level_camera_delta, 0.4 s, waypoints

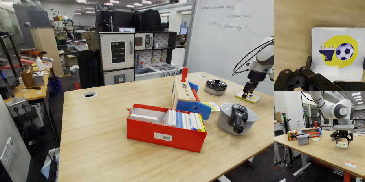R 691 382 718, -3 100 -1, -82 -3 -58, 89. Camera 392, 1 45 89, 100 -2 0

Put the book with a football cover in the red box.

R492505489505501490500
